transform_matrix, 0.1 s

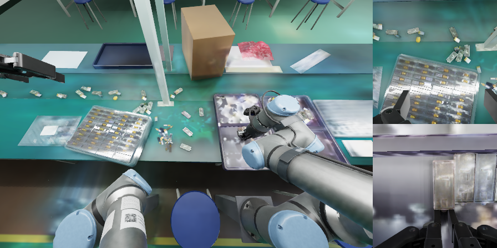R 354 -310 16, 0 0 -100, 3 -100 0, 11. L 374 374 408, 48 2 -88, 1 -100 -2, 88. Camera 125 0 640, 45 1 -89, 1 -100 0
right matrix: 0.999 0.032 0.003 0.354 0.032 -0.999 0.002 -0.310 0.003 -0.002 -1.000 0.016; gripper: 0.011
left matrix: 0.879 0.013 0.476 0.374 0.004 -1.000 0.021 0.374 0.476 -0.017 -0.879 0.408; gripper: 0.088

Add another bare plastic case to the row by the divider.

right matrix: 0.999 0.033 0.003 0.360 0.033 -0.999 0.002 -0.309 0.003 -0.002 -1.000 0.016
